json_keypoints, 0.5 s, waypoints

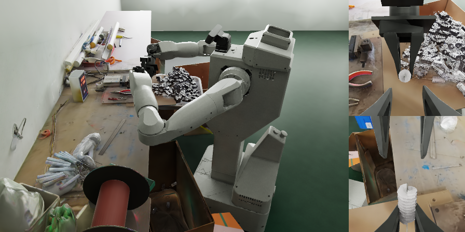R 545 -18 152, -22 83 -51, 97 25 0, 17. L 527 36 199, 22 -84 -50, -97 -24 -1, 36. Camera -223 1478 1021, 30 -77 -56, -93 -37 0
{"right": {"points": [571.1, -118.1, 212.9, 527.1, -22.7, 152.2, 562.8, -13.4, 152.1]}, "left": {"points": [501.2, 136.5, 258.9, 499.8, 28.8, 199.0, 554.5, 42.4, 199.8]}}

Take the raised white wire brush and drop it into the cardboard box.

{"right": {"points": [571.1, -118.0, 212.9, 530.0, -21.8, 152.2, 559.7, -14.1, 152.1]}, "left": {"points": [512.8, 107.3, 231.5, 512.7, -0.6, 172.2, 566.3, 13.2, 172.8]}}
